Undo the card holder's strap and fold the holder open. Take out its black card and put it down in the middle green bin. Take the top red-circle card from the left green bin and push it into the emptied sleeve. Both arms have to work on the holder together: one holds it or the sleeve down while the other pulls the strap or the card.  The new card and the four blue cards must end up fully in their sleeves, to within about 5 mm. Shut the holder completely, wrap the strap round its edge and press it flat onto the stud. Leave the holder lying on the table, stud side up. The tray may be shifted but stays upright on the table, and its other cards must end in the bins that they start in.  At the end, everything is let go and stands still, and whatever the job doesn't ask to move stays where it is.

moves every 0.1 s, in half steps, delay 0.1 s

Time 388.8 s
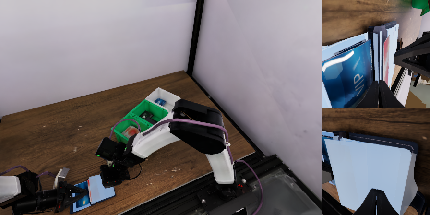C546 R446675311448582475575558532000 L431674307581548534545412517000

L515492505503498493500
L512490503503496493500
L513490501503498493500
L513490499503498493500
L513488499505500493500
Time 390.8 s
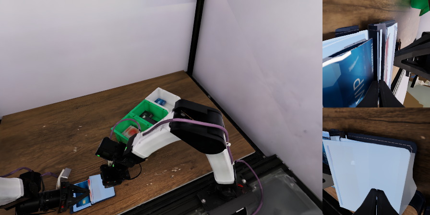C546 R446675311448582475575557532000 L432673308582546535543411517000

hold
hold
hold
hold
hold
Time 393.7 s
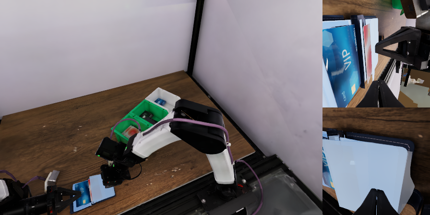C546 R446675311449582475576557532000 L428666303583539539537408513000

R494500499 L497522486490506509500
R494500499 L498516490493504506500
R494500499 L500510496
R494500499 L501504498
R494500499
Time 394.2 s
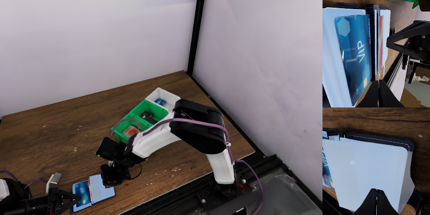C546 R446675311449582475576557532000 L428669301583544534541410516000

R494500499
R494500499 L501496503
R494500499 L501496503
R494500499
R494500499
R494500499
R494500499
R494500499
R496482500501496503514 L488476497
R496464500504494502505 L479456493
R503466503510482502500 L458460490495498511500
R508472508518468504500 L446476483489498521500
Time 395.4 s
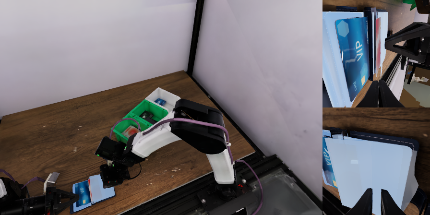C546 R447675311451583474576555533001 L424665302582544537541410516000

R500466511526456511508 L447506472481500524500
R499466513529448513509 L447530466478502521500
R498466514531446514509 L451550463483504514500
R498468519531448514505 L456558466487506510500
R492468518524460515500 L472550470491508505500
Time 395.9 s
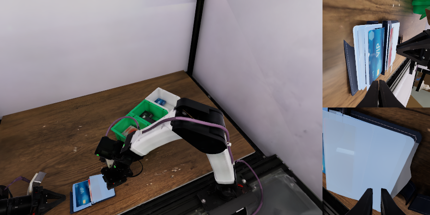C546 R452675310460587472564549559010 L414668299575555536549417525000

R482464521526458520500 L485532480496510505500
R468456523527454527500 L491516490499510506500
R470456524530448526507 L494510493499508506500
R471456527532446527507 L497510492498506504500
R470456528532444527508 L498510490499506502500
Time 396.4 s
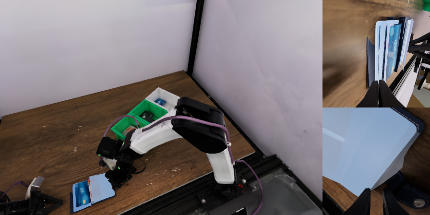C546 R456676311468590470546542578017 L412671297575557534551418525000

R471458531534444528500 L499508493
R470458533534444528506 L498506495
R468458534536446529500
R467458536536446529507
R468458538536446529500
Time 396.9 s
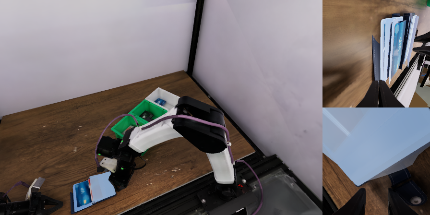C546 R459675311474592471516533593025 L412672297575557532552418523000

R468458538537446529506
R467458540537446529500
R467458540539446530506
R468458543540446528505
R468458543542446529507
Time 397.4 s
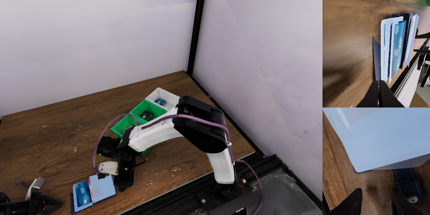C546 R462676313479594474483522596034 L412672297575557532552418523000

R466458542541446531500
R462456538533460530500
R455456533525474528500
R453454527518486528500
R449454526514492528500
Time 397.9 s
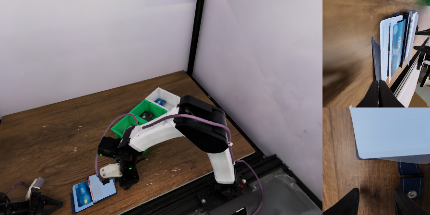C546 R464676315482596480461512591038 L412672296576557532552418524000

R448454525512496527500
R448454523512498527500
R447454521510500526500
R450454515506500527500
R452458510502500525500
